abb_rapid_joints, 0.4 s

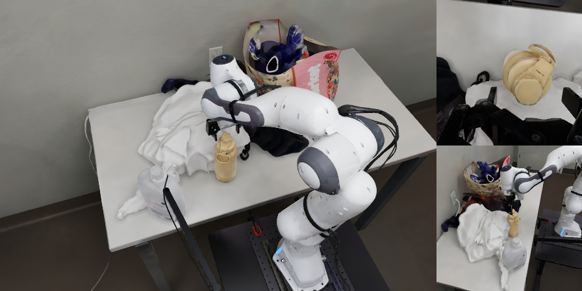R joints 6 -12 12 -132 3 113 10, 421 146 264, -12 -1 -99, -9 100 1, 88. Camera -337 422 1329, 55 -18 -81, -31 -95 0
MoveAbsJ [5.5,-12.0,12.3,-131.6,3.5,113.2,9.6], vmax, fine, tool0;
g_MoveTo 88.4;

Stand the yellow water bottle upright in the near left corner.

MoveAbsJ [5.7,-10.9,12.4,-132.5,3.3,114.8,9.6], vmax, fine, tool0;
g_MoveTo 48.4;
